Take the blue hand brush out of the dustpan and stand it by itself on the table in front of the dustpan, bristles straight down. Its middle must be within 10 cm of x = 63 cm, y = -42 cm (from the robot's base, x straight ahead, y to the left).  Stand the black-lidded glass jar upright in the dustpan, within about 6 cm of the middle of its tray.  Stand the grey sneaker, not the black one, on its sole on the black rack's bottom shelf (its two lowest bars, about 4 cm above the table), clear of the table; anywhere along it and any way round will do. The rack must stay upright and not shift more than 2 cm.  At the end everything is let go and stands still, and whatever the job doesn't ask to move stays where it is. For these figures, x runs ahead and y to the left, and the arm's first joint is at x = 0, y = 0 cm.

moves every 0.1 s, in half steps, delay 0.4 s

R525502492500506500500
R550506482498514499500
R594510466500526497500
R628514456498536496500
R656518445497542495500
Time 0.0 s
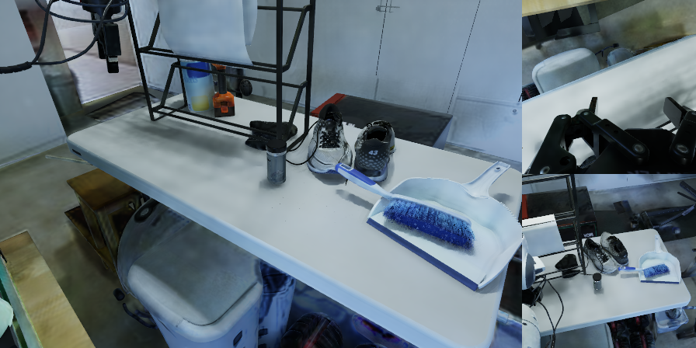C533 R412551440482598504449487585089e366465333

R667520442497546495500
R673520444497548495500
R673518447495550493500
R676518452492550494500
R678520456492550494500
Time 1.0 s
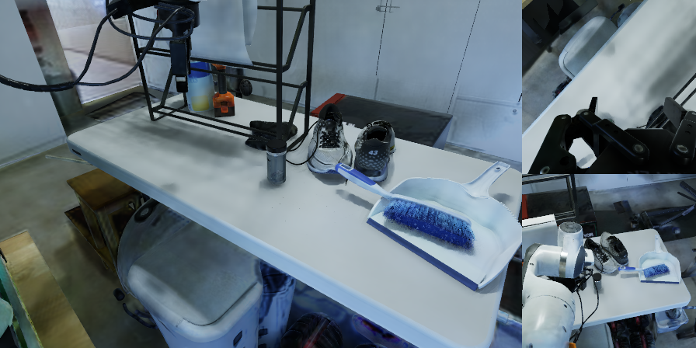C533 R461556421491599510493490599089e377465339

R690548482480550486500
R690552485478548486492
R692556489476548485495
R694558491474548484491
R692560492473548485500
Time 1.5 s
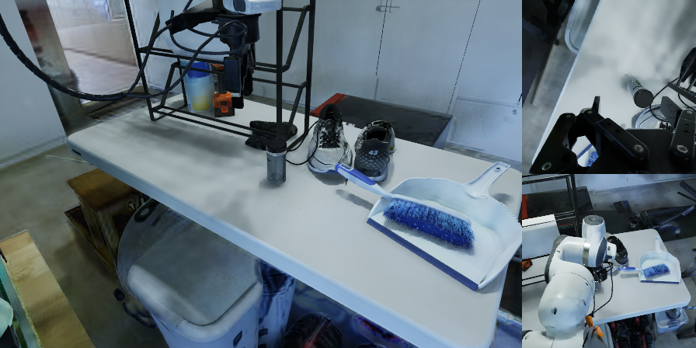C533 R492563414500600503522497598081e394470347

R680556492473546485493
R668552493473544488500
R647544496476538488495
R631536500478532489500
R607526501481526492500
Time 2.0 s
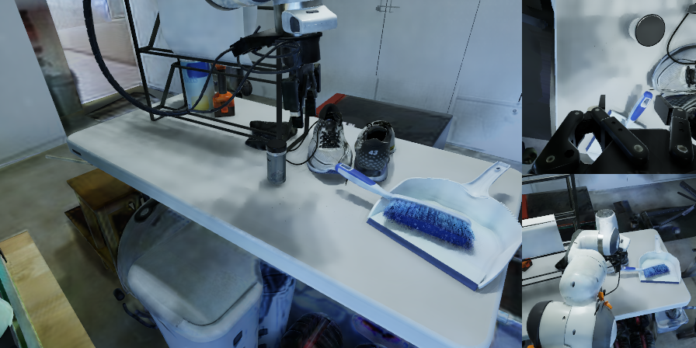C533 R523574410509599490549505587069e414483359

R590518502484522491500
R568510503488516493500
R554504501491512492500
R541502498492510494500
R532500496494508495500e540630502
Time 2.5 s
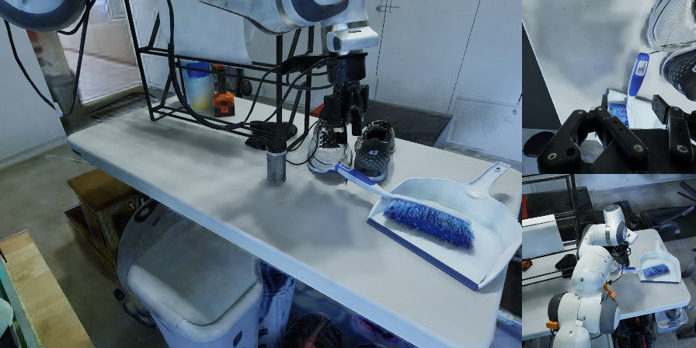C533 R545583408510597477566511574064e431506369

R525498495495506496500
R519498495498506496500
R516496490501506498500
R509496489
R504494493
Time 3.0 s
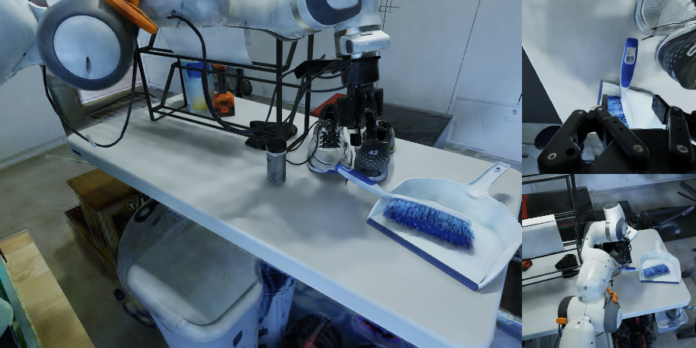C533 R552584409512595471570513570064e438524371

R501496496
R500496497
R503496497
R504494498
R504492498
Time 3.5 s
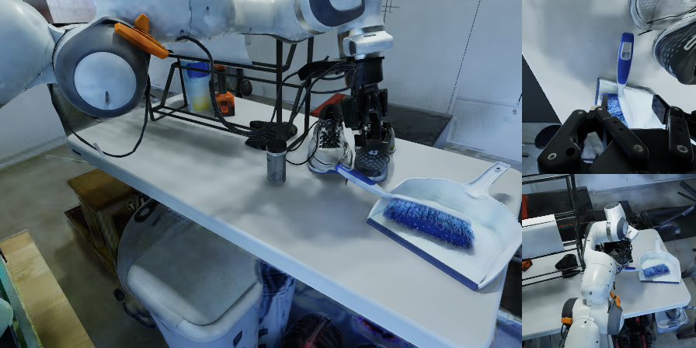C533 R554585408513595471571512569064e441531371

R503494500
R502496501
hold
hold
hold
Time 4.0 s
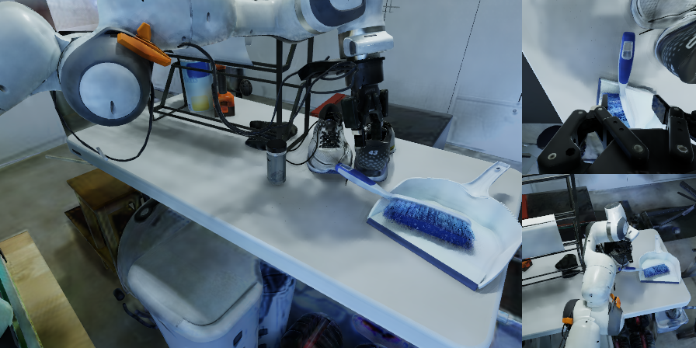C533 R554585408512595471572512569064e441533371

R501516498e498488499
R505552491e497474495
R507586485e496460492
R509592484e495452490
R503566484e496452489
R493528489
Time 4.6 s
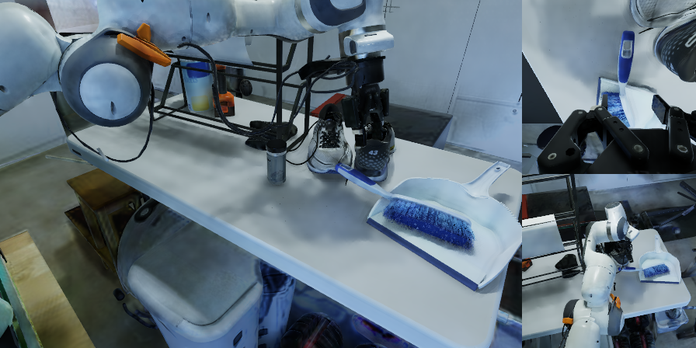C533 R554585407512595471572512568064e441534371

R490496497e492454494
R489482501e491458498
R490482502e493464499
R492488501e493470499
R490498497e496478499
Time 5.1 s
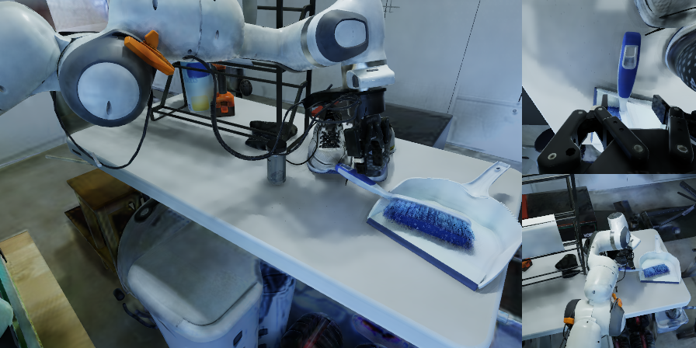C533 R556599405512595470572513569064e442533370

R487510494e497488500
R485524490496502505500e500498500
R488530490496502505500
R494528492
R498516496
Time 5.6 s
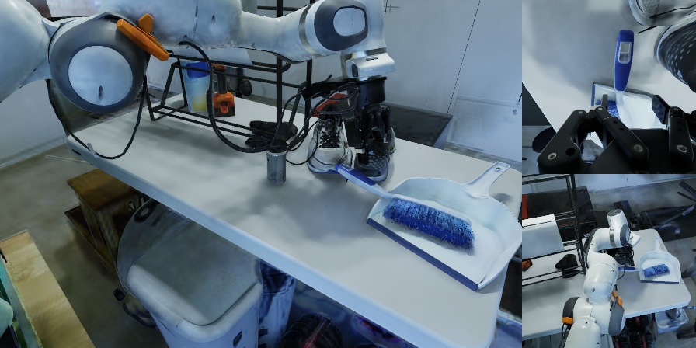C533 R556594407514595472572509569064e441528369

R503506497
R504500501
R504498501
R503498503
R503498503e503516503
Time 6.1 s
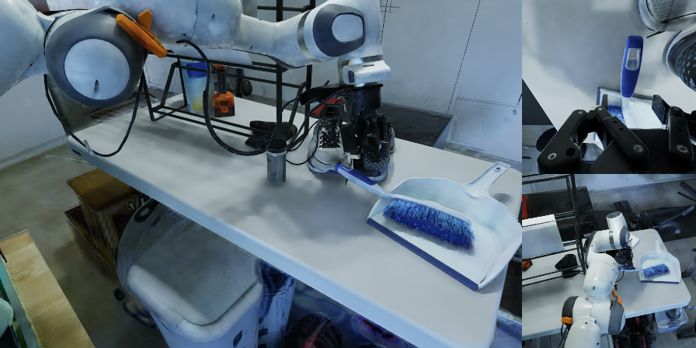C533 R554597405512595470572513568064e440526369

R503498503e503516503
R504498501e503516503
Re503516503
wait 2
R500504500
R500504500
R500504500
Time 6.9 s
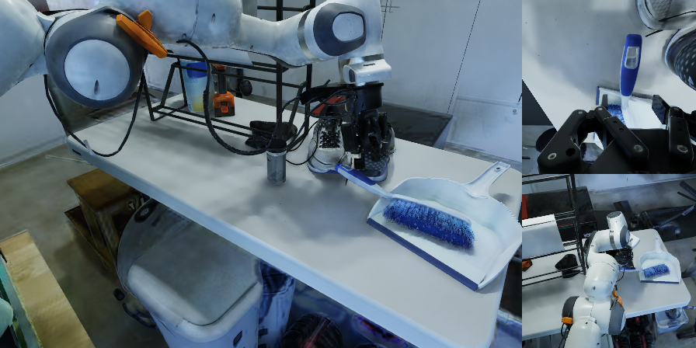C533 R555597405512595471572512568064e440526369

hold
hold
hold
R494498500
R494498500
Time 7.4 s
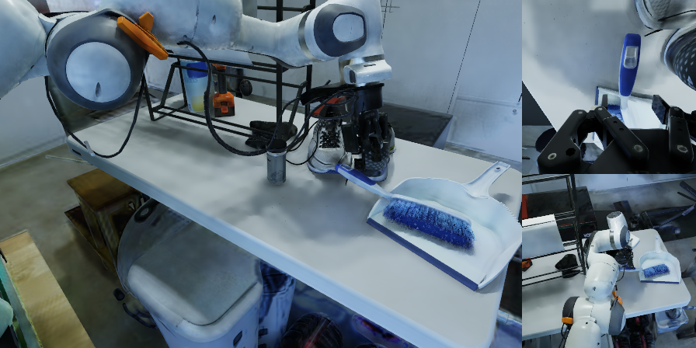C533 R555597405513595471572512568064e441527369

R494498500e500504503
R493518496499500504487
R492540494500500506487
R496558489499498504489
R499572486
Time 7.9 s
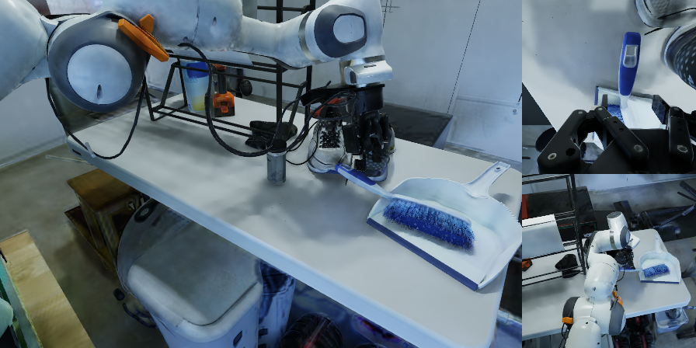C533 R555597405513595470572512568064e441528369

R503568484
R506560487
R506538490
R507520495
R506506500504500498460
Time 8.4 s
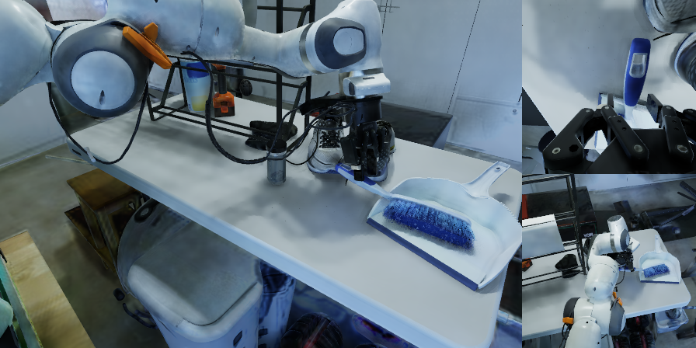C533 R554604404510594469572515568050e441530369

R506498502505500497460
R506498502505500497460
R504498501504500498463
R502498501504500498472
R502498501504500498475
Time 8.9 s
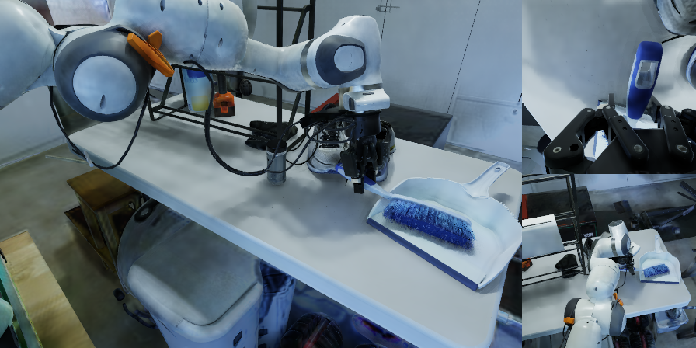C533 R554610402509594468572516568043e442531369

R502500501504500498475
R499472502502500501475
R493444502500500503490
R490408499e494470498
R488380498
R481380495505500504490
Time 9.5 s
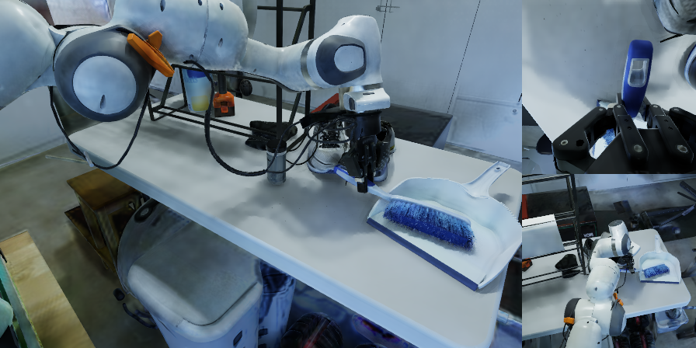C533 R555610402510594469572515568026e442530369

R474390491509500505490
R460406479516502506490
R446420465520502507490
R431422452527502505490
R414422443533504504490
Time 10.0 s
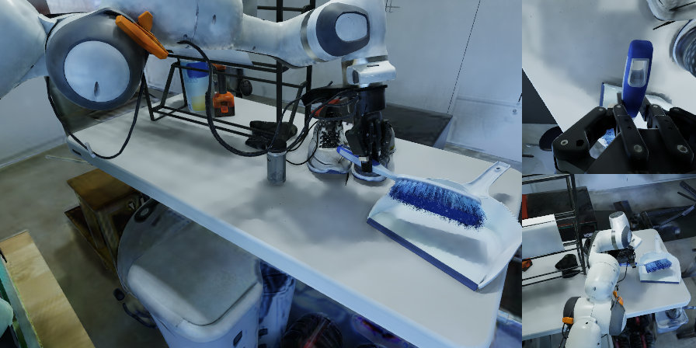C533 R555595402511595470573513567026e440525368

R398424435540504502490
R386424430545504499490
R386444427549502492490
R387462426551502486490
R400494429553502477490
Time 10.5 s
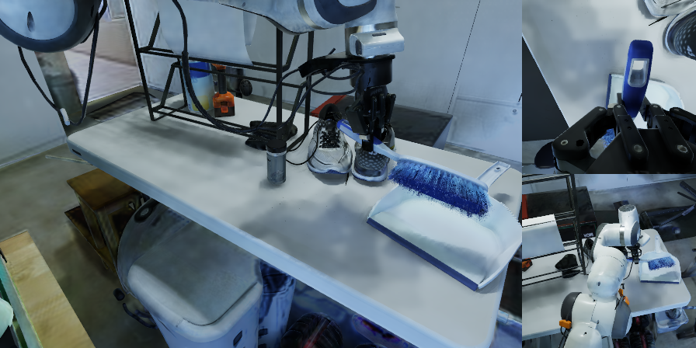C533 R551580396510598484575503566026e434504359

R410520432554502467490
R427538441548502465490
R437546447540504465490
R448542459531502469490
R459534468527502471490
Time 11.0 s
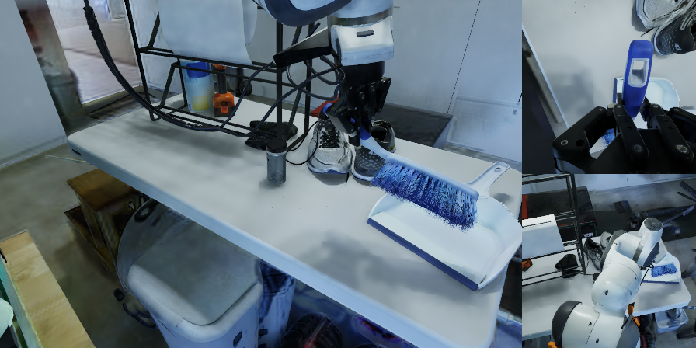C533 R541570384518597518577475559026e417480344

R468526473523500472490
R475522474522500474490
R479520475522500474490
R482520475522500474490
R486524473524500471490
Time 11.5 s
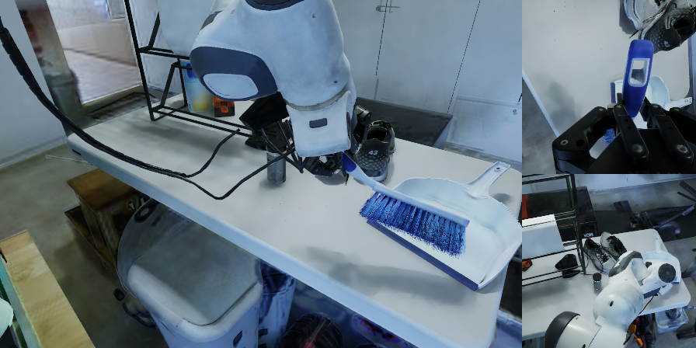C533 R535579376537582544571445544026e408474337

R486530473527500471490
R489540470534500466490
R491546464539500463490
R493550462539500463490
R492550459538500464490
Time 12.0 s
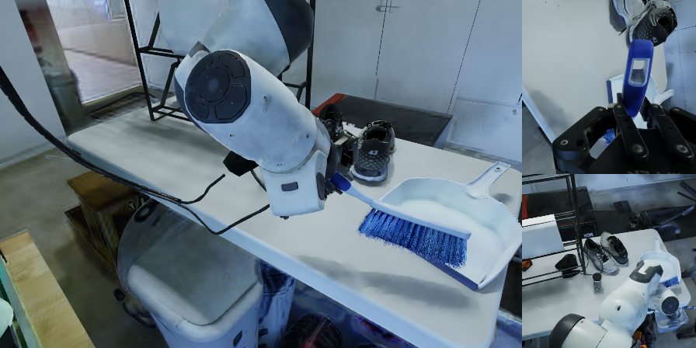C533 R533584370551566555561427531026e409474333

R493548468533500470490
R492546478526500475490
R494544495517500483490
R495540506511498491490
R494534513504498495490
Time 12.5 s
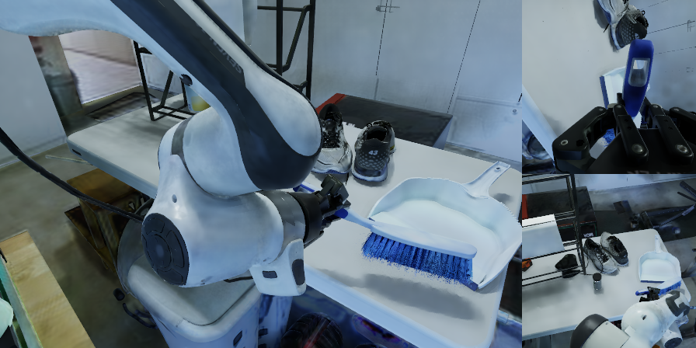C533 R531592362563538567544411509026e414478325

R498528514
R500516513
R501510511
R500506513
R498506512
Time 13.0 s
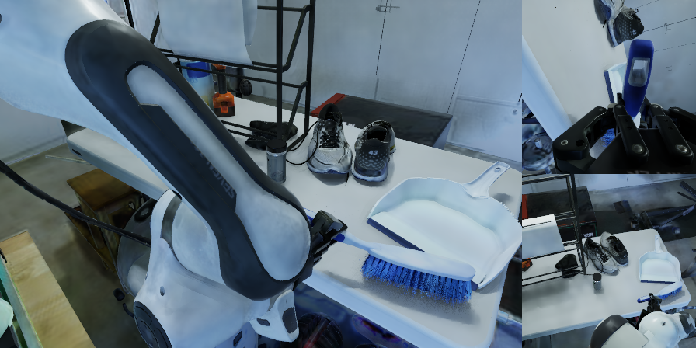C533 R530600359567526569537407500026e421484319

R498506512
R498506512
R498506512
R499506510
R498504509
R498504506
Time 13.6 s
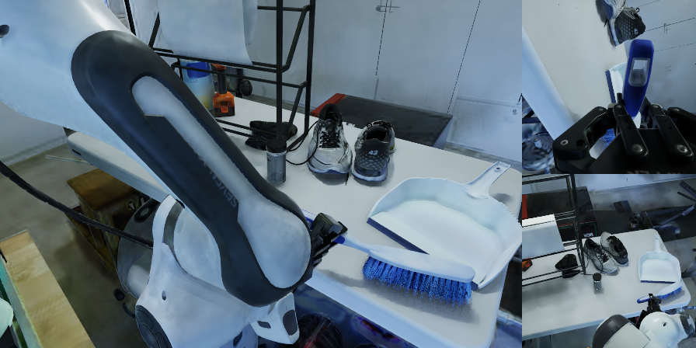C533 R531601359567526569536407500026e422485318

R498504506
R497504503
R499504502
hold
hold
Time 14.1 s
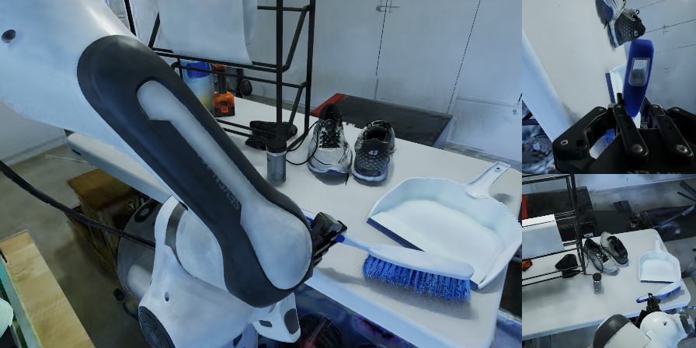C533 R531601360567525570535406500026e423485318

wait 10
R496498499500500503528
R493494499500500503528
R493494499500500503528
R494488498498498499520
R477476475497498497511
R459468455
R433454433494496495500
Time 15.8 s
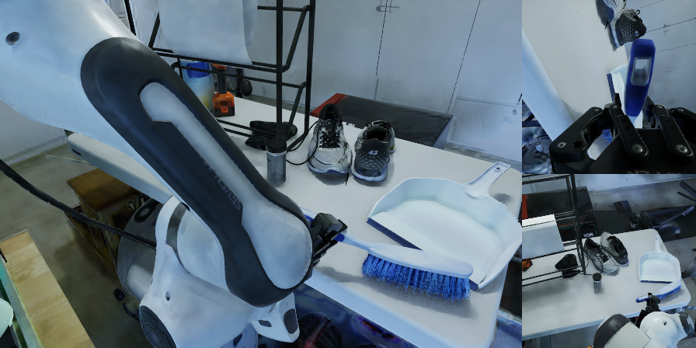C533 R530602361566526570537407499038e423485318

R416436419494494492500
R414416441489484485500
R418404470483476480500
R426390516471462473500
R430382549463452466500
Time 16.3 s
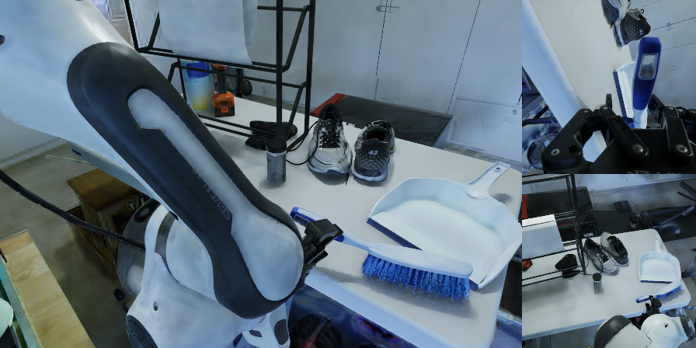C533 R526604356566528570539408500054e421484318

R431374570453442460500
R429374579448436456500
R426376582444434455500
R427382577442434454500
R430398577441434453500
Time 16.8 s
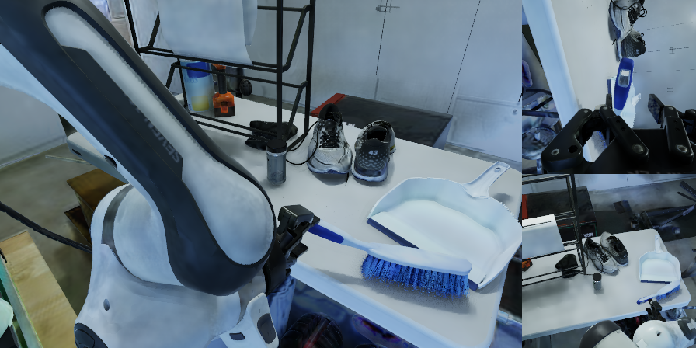C533 R516592354556531577528406518054e410476320

R434410575442434451500
R443432577442434448505
R453448581444434448505
R463472584447434445508
R473488587448432443500
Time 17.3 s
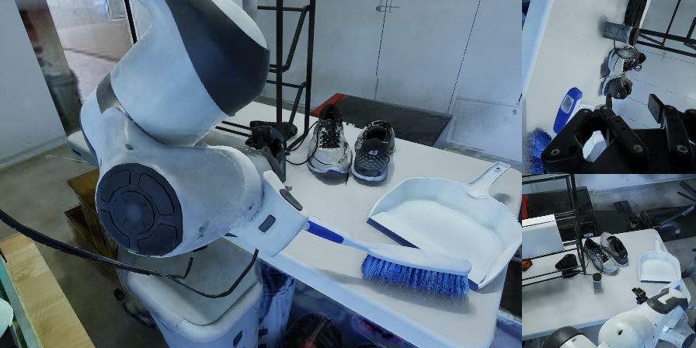C533 R507573370532546583492414551054e395468330

R483512588450432442511
R492526590451432443507
R499540591454432443512
R506548592457434445505
R513548581462438449509
